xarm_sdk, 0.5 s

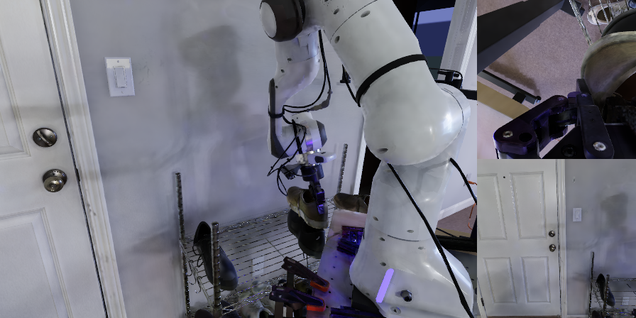R 176 -373 -27, -33 15 -93, 36 -89 -27, 9. Camera 86 527 471, 39 -86 -34, -91 -41 0
arm.set_servo_cartesian([175.6, -373.2, -26.6, -163.9, 14.2, 25.9])
arm.set_gripper_position(90)

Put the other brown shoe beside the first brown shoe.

arm.set_servo_cartesian([124.0, -454.2, -35.9, -164.4, 14.2, 33.3])
arm.set_gripper_position(0)
